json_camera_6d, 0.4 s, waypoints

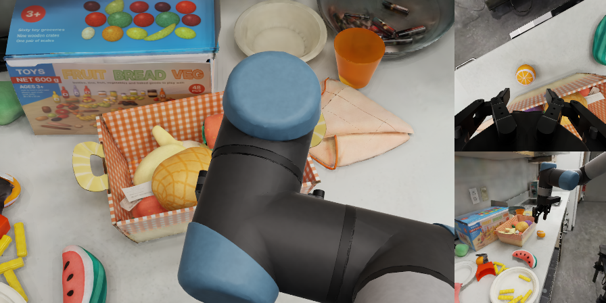R 34 81 735, 0 44 90, -98 -16 7, 66. Camera 775, 0 -57 -82
{"arm": {"position": [0.034, 0.081, 0.735], "rotation": [-0.179, 0.885, -0.431, -0.984, -0.162, 0.074], "gripper": 0.066}}

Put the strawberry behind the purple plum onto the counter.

{"arm": {"position": [0.008, -0.064, 0.818], "rotation": [0.098, 0.894, -0.437, -0.973, -0.007, -0.231], "gripper": 0.073}}
